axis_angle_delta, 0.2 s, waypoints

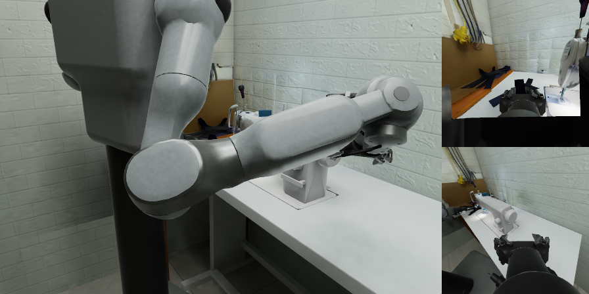R 292 -446 207, 74 33 -59, 40 -92 -1, 89. L 570 235 59, 97 -4 -24, -3 -100 2, 38. Camera -482 -644 483, 75 58 -31, 61 -79 0

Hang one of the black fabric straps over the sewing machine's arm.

left position: 0.8 -0.4 2.3; rotation: 0.19 0.95 -0.26 5.8; gripper: 3.5
